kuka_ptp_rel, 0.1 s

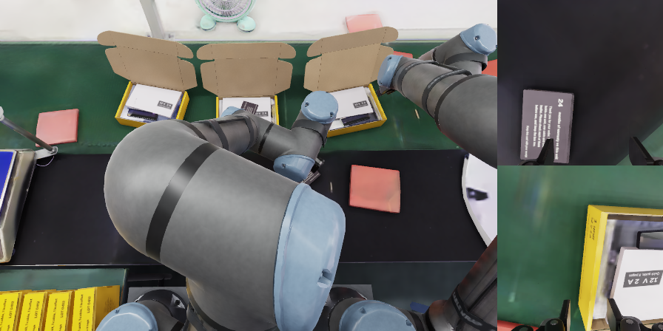R joints -105 -131 -92 -39 108 150, 663 -445 80, 20 27 -94, -30 93 20, 37. L joints -117 -121 -112 -37 90 -163, 435 -147 49, -1 0 -100, 70 72 0, 71. Camera 105 10 903, 35 -1 -94, -1 -100 1

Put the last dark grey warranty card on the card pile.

R: GRIP(36.8)
L: PTP_REL {A1 2.35, A2 -0.17, A3 1.41, A4 -1.04, A5 0.10, A6 -0.67}
L: GRIP(69.6)
